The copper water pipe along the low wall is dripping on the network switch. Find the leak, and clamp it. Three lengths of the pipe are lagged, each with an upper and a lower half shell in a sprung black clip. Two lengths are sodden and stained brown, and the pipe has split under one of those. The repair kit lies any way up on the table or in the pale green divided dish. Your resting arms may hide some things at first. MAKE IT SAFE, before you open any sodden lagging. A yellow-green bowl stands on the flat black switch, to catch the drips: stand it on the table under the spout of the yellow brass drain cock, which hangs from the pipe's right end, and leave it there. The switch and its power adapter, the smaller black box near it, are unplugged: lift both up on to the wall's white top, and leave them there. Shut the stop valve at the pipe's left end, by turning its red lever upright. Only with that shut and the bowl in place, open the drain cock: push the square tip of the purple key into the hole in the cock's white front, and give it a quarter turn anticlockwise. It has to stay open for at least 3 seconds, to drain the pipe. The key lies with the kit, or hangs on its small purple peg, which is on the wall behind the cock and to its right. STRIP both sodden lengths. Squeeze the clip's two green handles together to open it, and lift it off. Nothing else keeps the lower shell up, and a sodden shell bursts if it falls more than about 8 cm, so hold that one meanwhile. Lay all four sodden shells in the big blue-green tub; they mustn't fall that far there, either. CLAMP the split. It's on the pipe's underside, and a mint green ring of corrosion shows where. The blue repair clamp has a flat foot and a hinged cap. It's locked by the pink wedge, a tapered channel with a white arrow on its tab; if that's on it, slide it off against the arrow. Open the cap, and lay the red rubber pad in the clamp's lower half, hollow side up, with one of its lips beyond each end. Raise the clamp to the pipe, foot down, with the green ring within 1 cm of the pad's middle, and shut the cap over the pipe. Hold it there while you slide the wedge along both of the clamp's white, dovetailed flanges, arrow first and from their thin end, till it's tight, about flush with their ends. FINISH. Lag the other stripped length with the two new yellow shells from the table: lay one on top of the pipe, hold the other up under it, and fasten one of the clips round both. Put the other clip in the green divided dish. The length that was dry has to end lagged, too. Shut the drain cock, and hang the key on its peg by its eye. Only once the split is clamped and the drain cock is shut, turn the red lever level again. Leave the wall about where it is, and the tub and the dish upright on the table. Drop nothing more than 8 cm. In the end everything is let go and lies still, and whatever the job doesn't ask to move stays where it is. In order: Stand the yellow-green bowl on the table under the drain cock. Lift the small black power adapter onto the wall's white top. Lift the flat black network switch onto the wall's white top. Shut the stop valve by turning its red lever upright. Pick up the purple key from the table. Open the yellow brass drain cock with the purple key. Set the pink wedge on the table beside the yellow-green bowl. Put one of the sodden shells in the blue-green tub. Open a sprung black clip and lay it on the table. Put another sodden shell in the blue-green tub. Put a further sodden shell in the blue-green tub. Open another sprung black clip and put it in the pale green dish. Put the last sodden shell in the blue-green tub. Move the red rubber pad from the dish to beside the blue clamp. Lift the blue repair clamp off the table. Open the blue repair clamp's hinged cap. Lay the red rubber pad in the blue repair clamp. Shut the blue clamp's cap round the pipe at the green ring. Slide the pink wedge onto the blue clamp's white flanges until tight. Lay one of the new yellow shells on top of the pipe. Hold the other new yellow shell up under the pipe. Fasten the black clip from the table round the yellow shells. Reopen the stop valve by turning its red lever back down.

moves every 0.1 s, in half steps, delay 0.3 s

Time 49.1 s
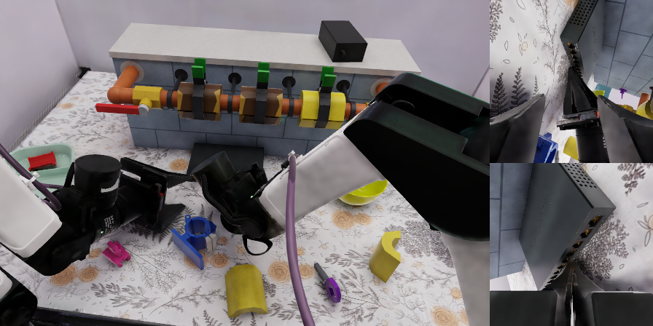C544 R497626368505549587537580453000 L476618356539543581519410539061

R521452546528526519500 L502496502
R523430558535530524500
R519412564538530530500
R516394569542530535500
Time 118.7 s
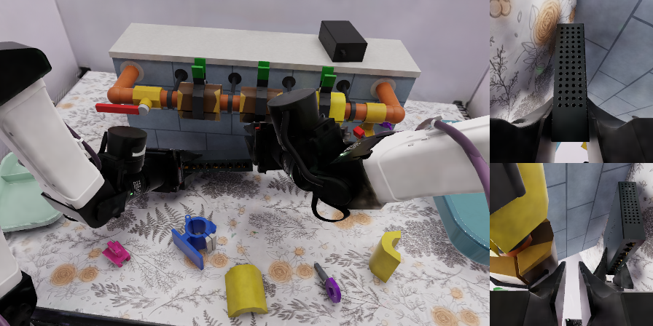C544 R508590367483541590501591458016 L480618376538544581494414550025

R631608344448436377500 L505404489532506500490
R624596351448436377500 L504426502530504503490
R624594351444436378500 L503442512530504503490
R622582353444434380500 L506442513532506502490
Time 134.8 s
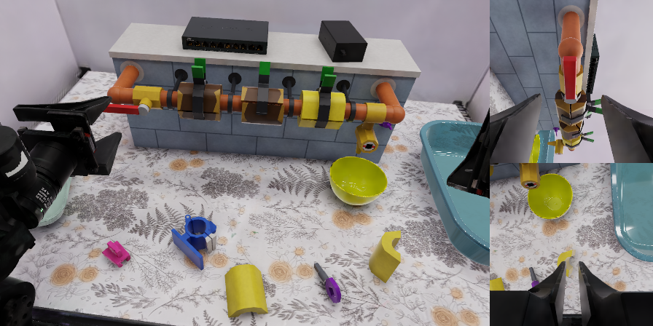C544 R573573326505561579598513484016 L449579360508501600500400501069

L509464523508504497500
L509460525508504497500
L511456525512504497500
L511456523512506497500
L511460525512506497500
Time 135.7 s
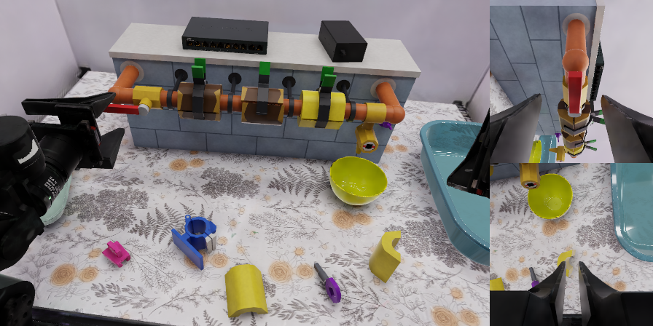C544 R573573326505561579598513484016 L448581366506503600500400503069

L513458525512506497500
L510480515506504497500
L502500504502500500500
hold
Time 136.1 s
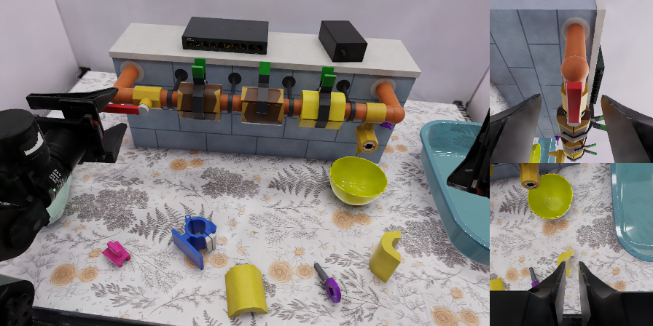C544 R573573326505561579598513484016 L449580369507503600500400503069

L502496500
L504500500
L504500502
L504500502
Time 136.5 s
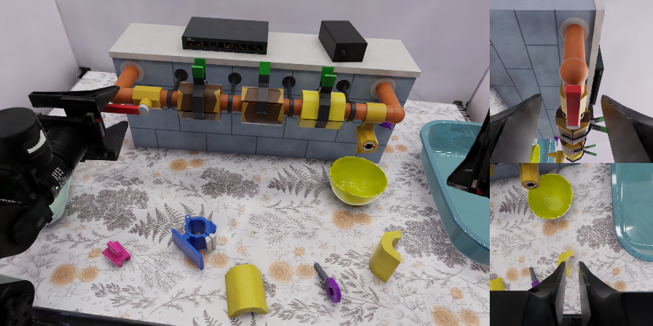C544 R573573326505561579598513484016 L449580370507502600500400502069

L504502502
L504500500
hold
hold
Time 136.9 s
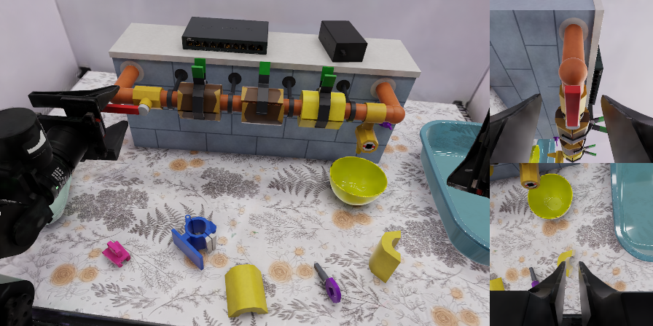C544 R573573326505561579598513484016 L449580370507501600500400501069

L502500500500502500460
L502498500500502500460
L502498500500502500460
L502498500500502500468
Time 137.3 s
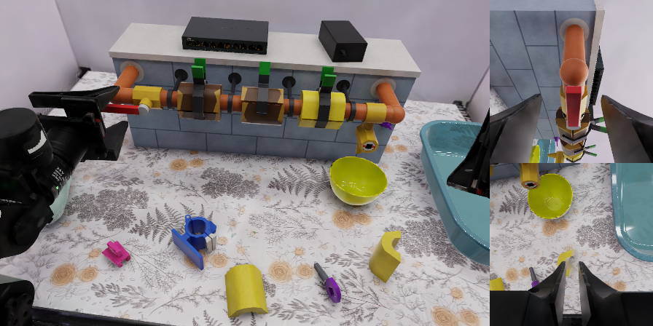C544 R573573326505561579598513484016 L449580370507502600500400502063

L502500500500502500473
L502504500496500500486
L502504500496502498486
L502504500496500498486
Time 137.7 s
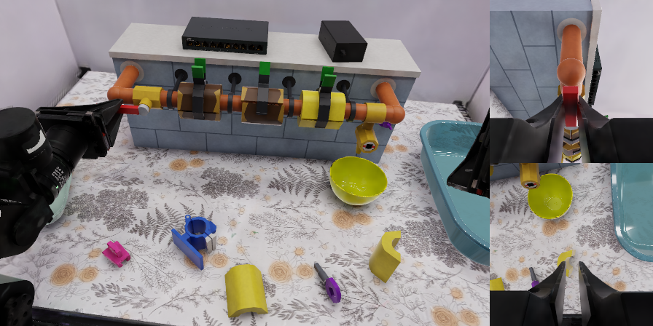C544 R573573326505561579598513484016 L449579370507500600500400500014

L500504500
L502504500
L500504500
L500504500
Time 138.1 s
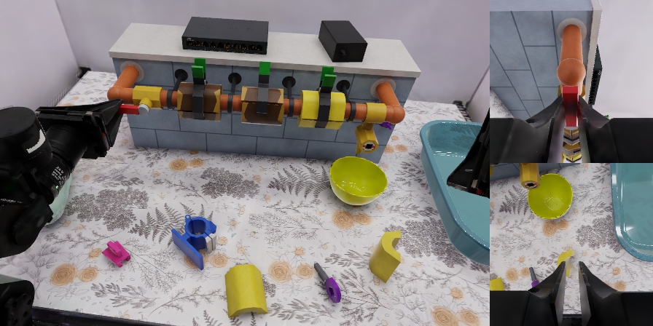C544 R573573326505561579598513484016 L449579370507501600501400501014

L500504500
L500504500
L500504500
L500504500
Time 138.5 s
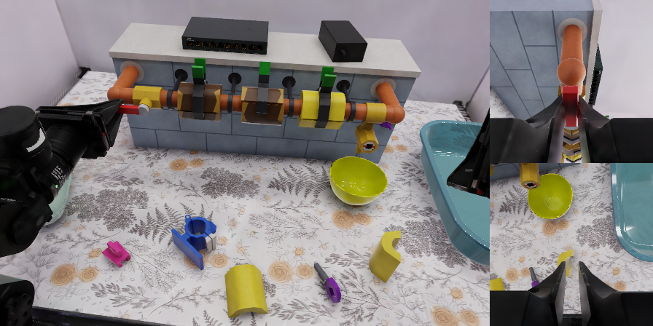C544 R573573326505561579598513484016 L449579370507501600501400501014

L502504500
L502504500
L500504500
L500504500
L502504500
L504498500500502516490
L508494497498504532490
L512482497501504558490
L512472497503502580490
L516468496507504596490
L520466496508506604490
L526466495508508606490
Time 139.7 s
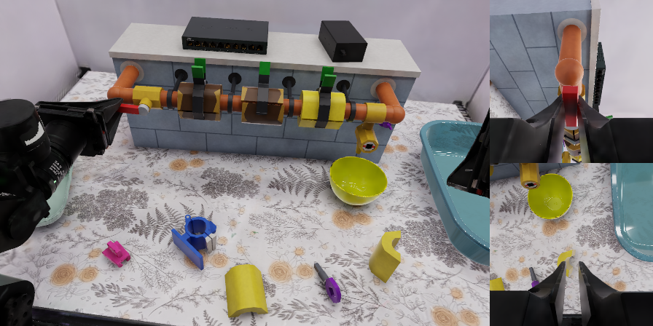C544 R573573326505561579598513484016 L449578370506504600511401503014

L530468495508508608490
L536474496507510610490
L540480495505510610490
L542486495505512610490
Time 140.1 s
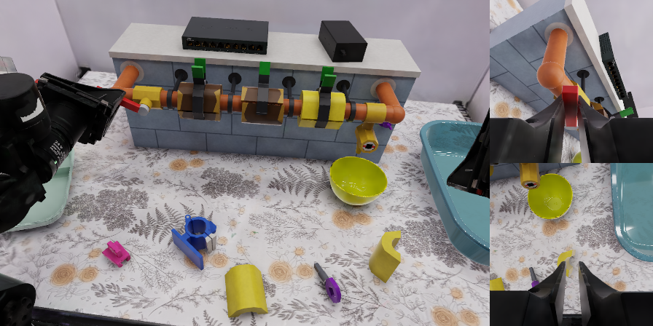C544 R573573326505561579598513484016 L450574370504504600545411502014

L546490495505512610490
L548488496506512608490
L550486496508512606490
L546492497507512592490
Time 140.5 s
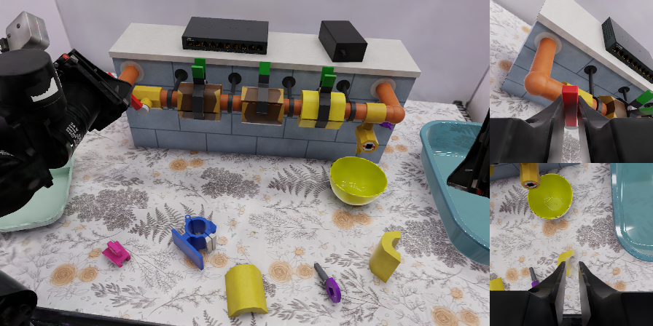C544 R573573326505561579598513484016 L454569369502503600584445500014

L540496497505512580490
L528500499502510556490
L516502500502508538490
L512502501501508526490
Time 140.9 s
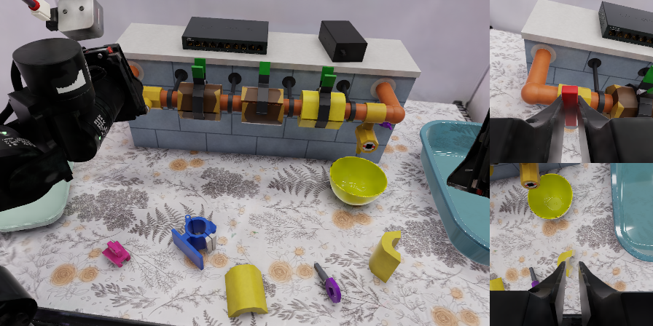C544 R573573326505561579598513484016 L459567369502502600599485498014

L510502501500508520490
L508502501500506518490
L508502501500506518490
L508502501500506518490
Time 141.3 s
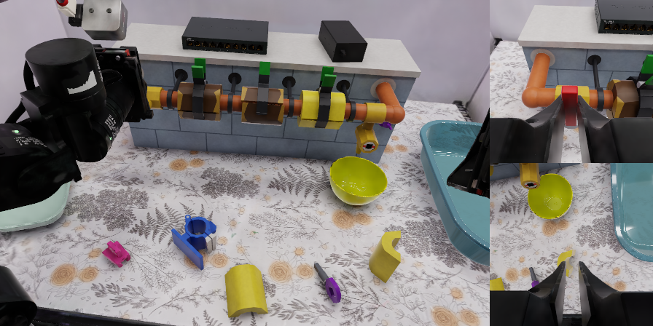C544 R573573326505561579598513484016 L461567369503502600600498497014

L508502501500506516490
L506502501500506516490
L506502501499504512490
L504502502499504510490
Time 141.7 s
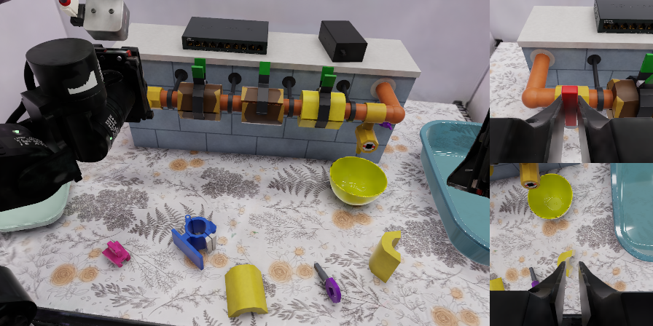C544 R573573326505561579598513484016 L461567369504502600600499496014

L504502502499504510490
L504502502499504510490
L504502500499504510490
L504502500499504508490
L504500500501504506490
L504502500
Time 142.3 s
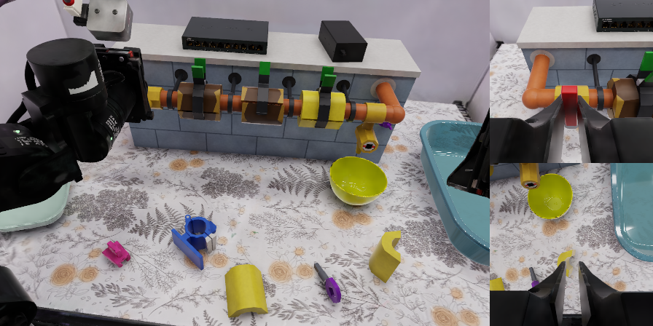C544 R573573326505561579598513484016 L461567369504502600600502496014

L504502500
hold
hold
L504502500500502500533
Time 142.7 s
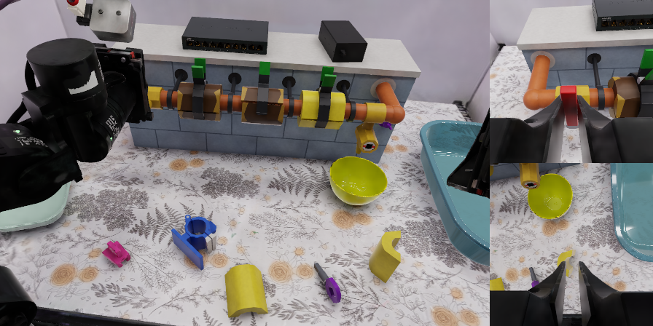C544 R573573326505561579598513484016 L461567369505502600600505495015

L504502500500502500533
L502500500499500494530
L488484501504490479500
L482474502507486475500
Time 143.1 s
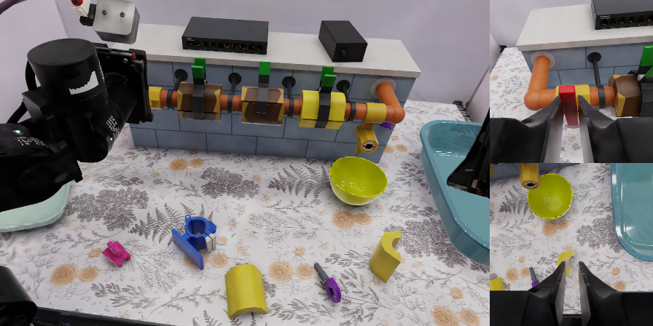C544 R573573326505561579598513484016 L463568369508504600599511492031

L482474502507486475500
L482474502507488475500
L481494472504488481500
L481520442497492492500
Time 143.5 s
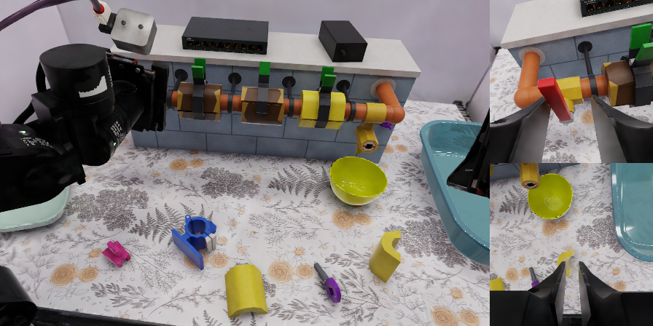C544 R573573326505561579598513484016 L464570369512507599598516487047

L499518422487494489500
L519518419472496487500
L538534431454492487500
L547546438441486491500
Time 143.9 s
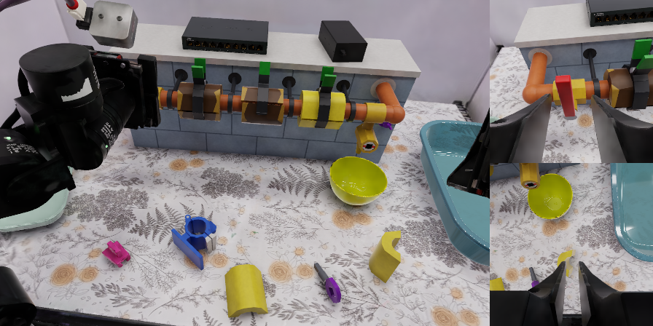C544 R573573326505561579598513484016 L462567366508502600599508492047

L551564436433482498500
L548582430430480506500
L553594417423478509500
L552592407419476509500
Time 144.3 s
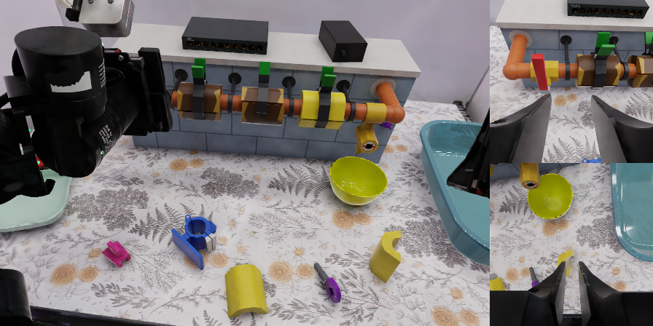C544 R573573326505561579598513484016 L472563353512514598599491489047

L563586396412472506500
L574590387404472505500
L583602386394472506500
L589606385388472505500
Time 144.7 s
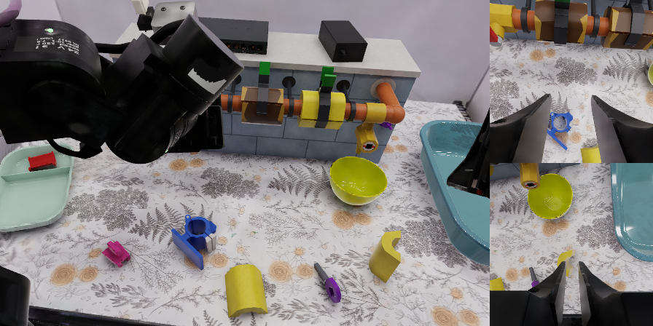C544 R573573326505561579598513484016 L486570345509543590599488496047

L595608394382476504500
L599608400380480504500
L599610416377484502500
L600612426377488502500
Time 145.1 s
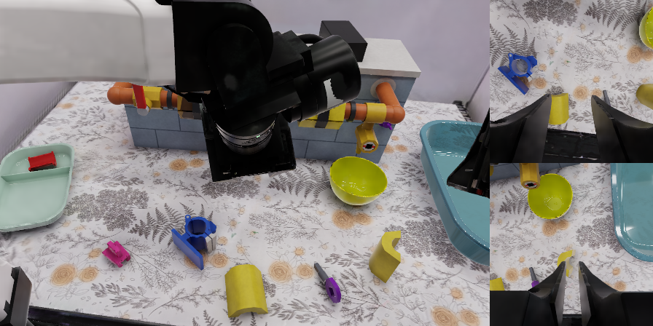C544 R573573326505561579598513484016 L509582331504581559598485513047

L587608434385494501500
L577600437396498502500
L543582441426502503500
L518566448452504502500
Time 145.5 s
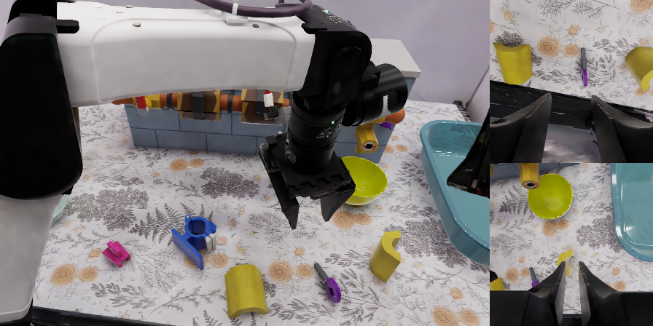C544 R573573326505561579598513484016 L530599324506599511596491526047

L493536455470504503500
L488518467480502504500
L485508476487502506500
L481506478487502508500
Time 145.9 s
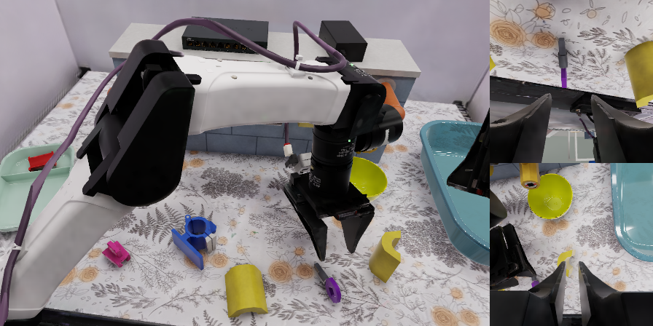C544 R573573326505561579598513484016 L540612320508598481596498529047

L477508478487502510500
L475508479487502510500
L475508479489502511500
L480506484491502509500
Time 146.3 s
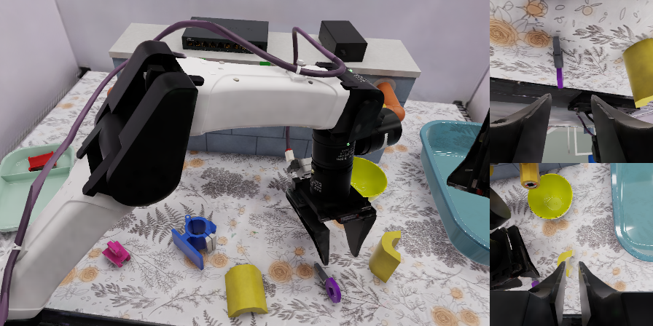C544 R573573326505561579598513484016 L541613319510597479595496529047

L485502490495502507500
L489502495
L494504497
L498504498
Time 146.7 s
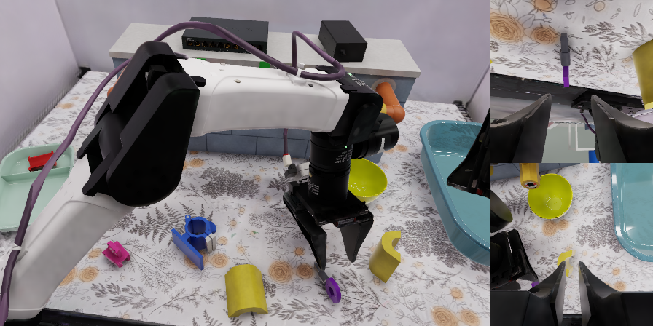C544 R573573326505561579598513484016 L539614317508596475596500529047

hold
hold
hold
hold
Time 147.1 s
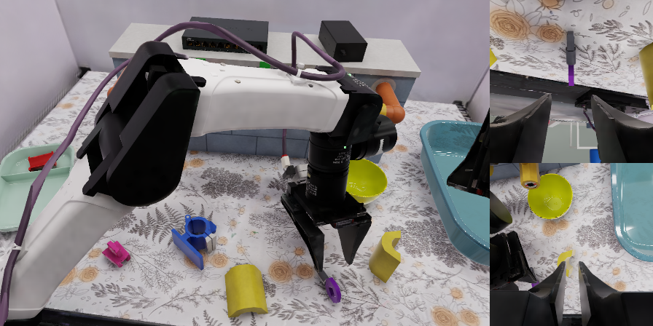C544 R573573326505561579598513484016 L538614316506596474596501528047

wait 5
L504504498502500498484
L507504493503500494484
L507526489502500496488
L509540487502500498500
L517538486504500496500
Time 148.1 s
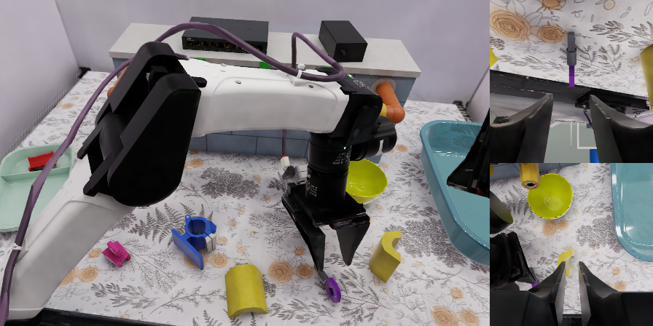C544 R573573326505561579598513484016 L538614316506596473596502528043

L519540488504500496500
L515530492
L514518498504498496500
L512506501504496496500
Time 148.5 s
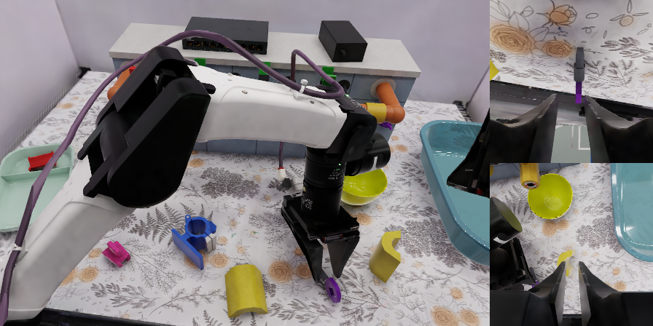C544 R573573326505561579598513484016 L537621314504596473596504528032

L512500501504496496500
L510498501
L508496499
L506496499
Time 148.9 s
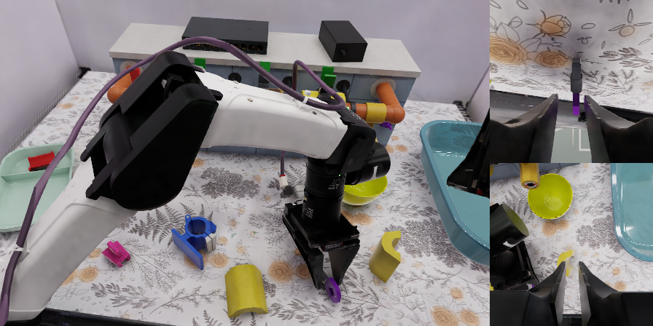C544 R573573326505561579598513484016 L538624314504596473596503527032

L504496498
L504492500
L504492502
L502490502
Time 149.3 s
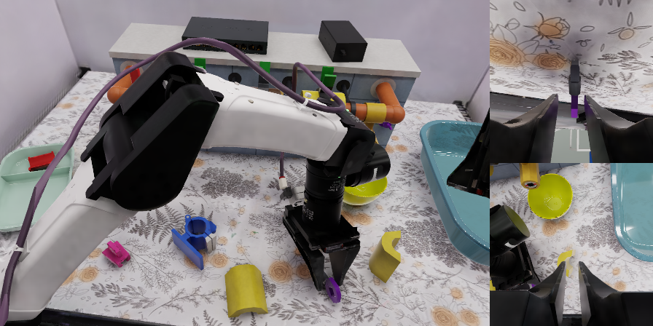C544 R573573326505561579598513484016 L538625314505596473596503529032

L502490502
L500490502
L502490502
L502490502
L502490502500500498468
L502490502500502498468
L502492502500502498480
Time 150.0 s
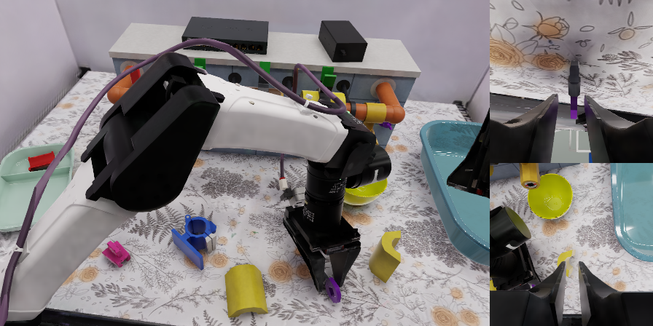C544 R573573326505561579598513484016 L538625313505596474596503529032

L502494502500502498494
L502496502500500498494
L502496502500500498494
L502496502
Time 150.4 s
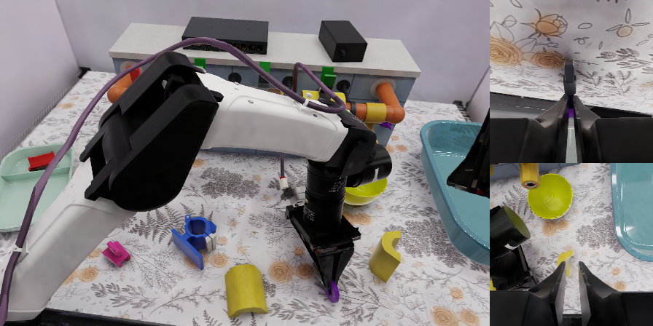C544 R573573326505561579598513484016 L538624313506596474596502529006

L502496502
L502496502
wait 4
L504454502502500496494
L510412503503500492494
L490400503499496492494
L466412502496492496494
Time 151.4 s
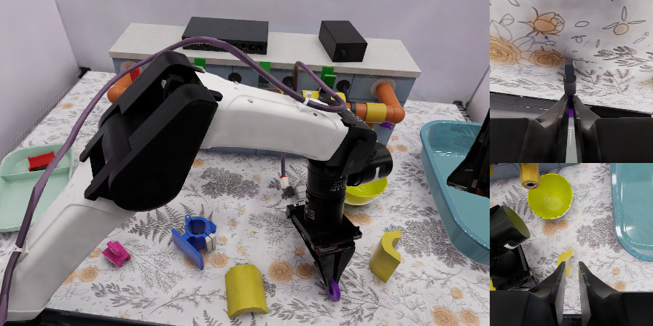C544 R573573326505561579598513484016 L539624314506596474596502529006

L432422502487482489494
L413430510480470480494
R473508495505500509500 L396420520474458465494
R445516490510500517500 L406398527474450451494
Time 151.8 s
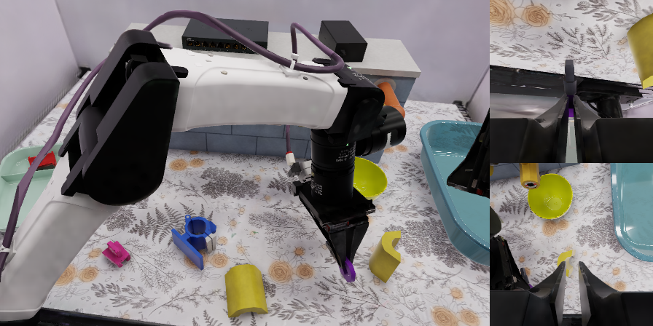C544 R573573326505561579598513484016 L540608314515596477595492529007

R401510481520498532500 L410392526475444438494
R374504476527502545500 L412396524470444435494
R361490478533510557540 L404412525466444433494
R357482482538518566540 L401418528464444430494
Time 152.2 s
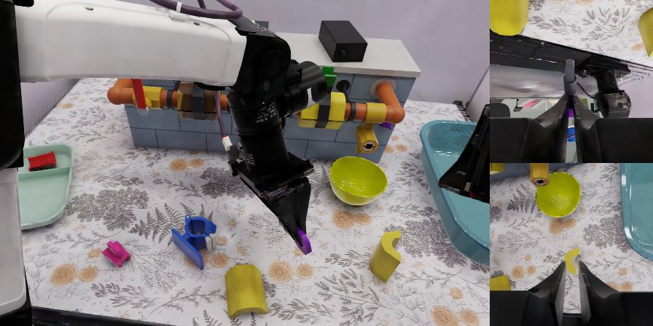C544 R568574325499559581598518488016 L520592317533590472586483549007

R360476488539524572532 L401432528464446430494
R360472492541526576506 L402438525463448428494
R371468497539526574500 L426452519467462437494
R381462496537524574500 L447464514470474447494
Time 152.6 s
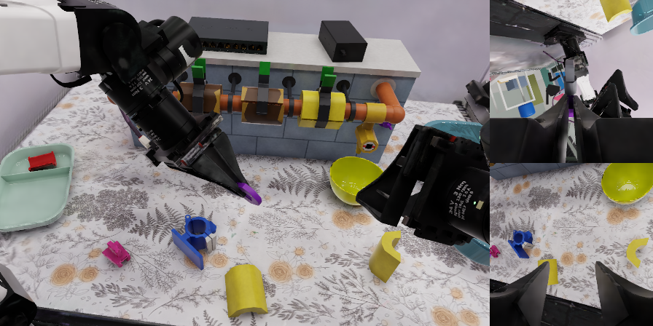C544 R542575317476546585592540504055 L501577321568571481557466575007

R399456500532520569500 L479478506478492464494
R411456496530516565500 L496492504481500476494
R423456493525512558500 L504500504486502485493
R430460490522508550500 L504506504487502489493
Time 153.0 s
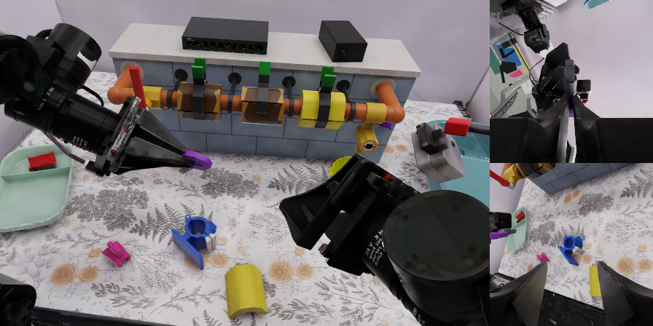C544 R520575313468525591578562511059 L487569324587548495526463589007

R436458489519506546500 L505510506487502491494
R442464489519504542500 L503512506489502493493
R443454496517502542500 L503512508489500495493
R444438504515500545500 L503510508492500497493
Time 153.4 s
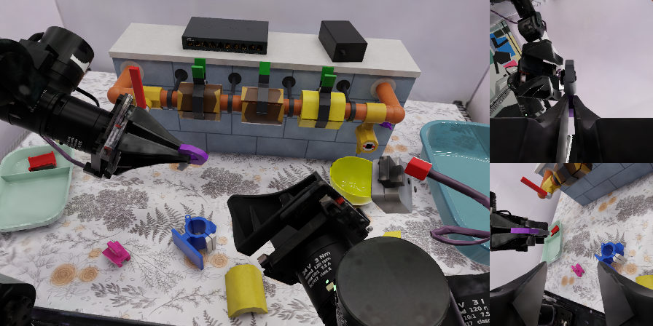C544 R505573312466507594563576517059 L487567324590543493524463590007

R460438523512500535500 L501504506
R470438536507500525500
R485454530506498515500
R490474515505496506500
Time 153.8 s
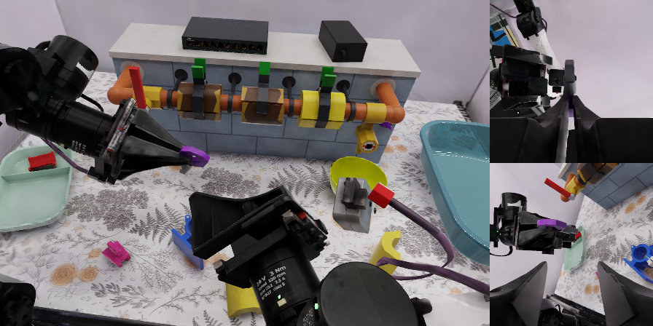C544 R495571312467495594551583523059 L487569324591540491524466591007

R488488497502492502500
R489492493502492500500
R489492493502494500500
R489494493502494500500
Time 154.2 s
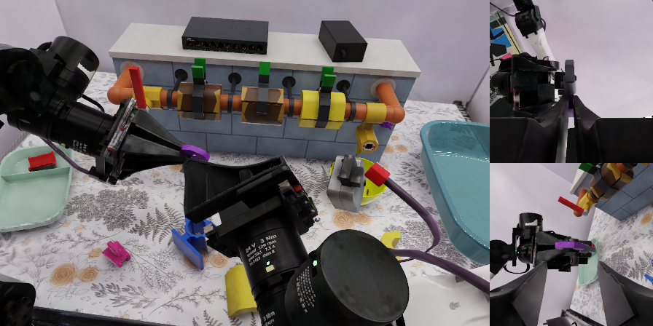C544 R493565317471490595544587523059 L487569325591540491524467591007

R491494495
R494494497
R496496498
hold
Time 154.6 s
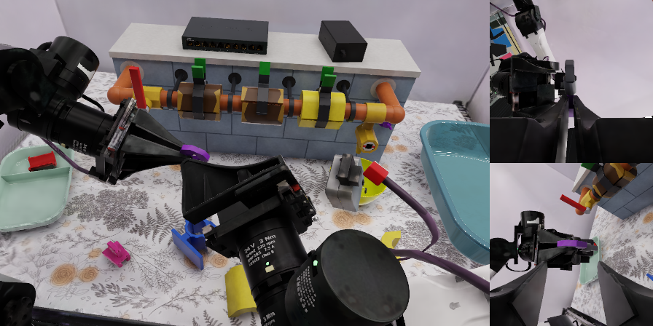C544 R493565317469489595543587524059 L487569325591540491524467591007

hold
hold
hold
R498502514496504498492
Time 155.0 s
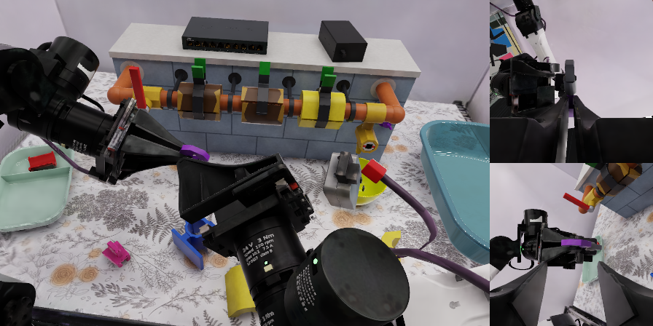C544 R492564316468489594542587525059 L487569325591540491524467591007

R493506529494506501492
R490504539494506503494
R491506543494504503500
R488512540
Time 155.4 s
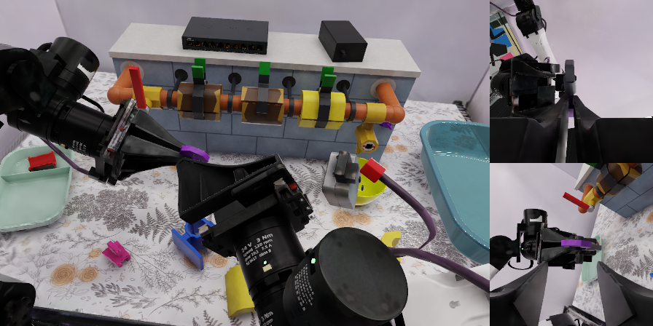C544 R491564317468489594543587525055 L487569324591540491524467591007

R484514536
R487514524
R490514517 L504498496
R493512511 L505498489
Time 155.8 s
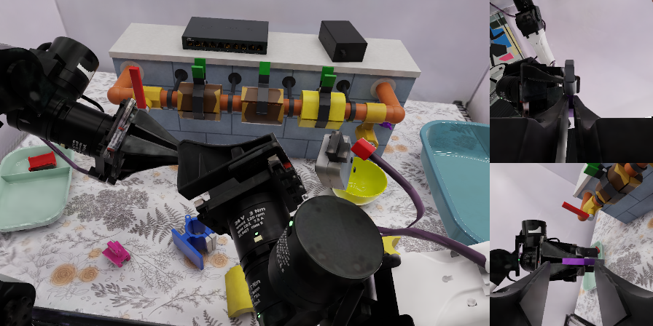C544 R491562322471490595542588522052 L487569325591540491524467592007

R493510509 L505498489
R495508509 L505496489
R495508509 L503498494
R498508504
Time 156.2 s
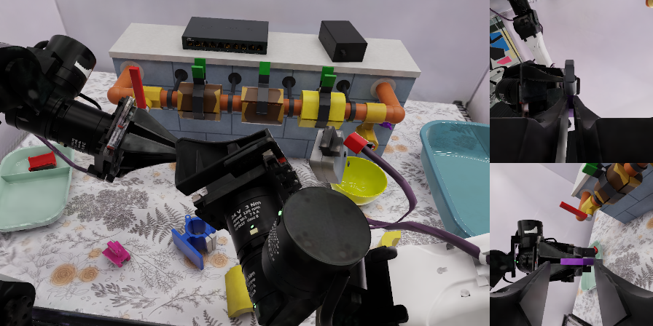C544 R490563324470491595543587522052 L486569326591541493522467592007

R500504502
hold
hold
hold
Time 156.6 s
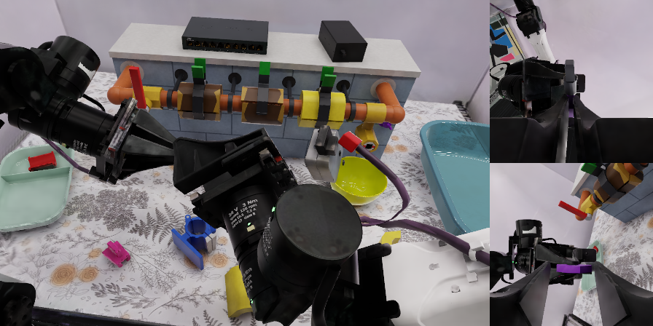C544 R489564325469491595543588522052 L487569325591540491524467591007

R502500502
R502500504
R503500506
R503500506
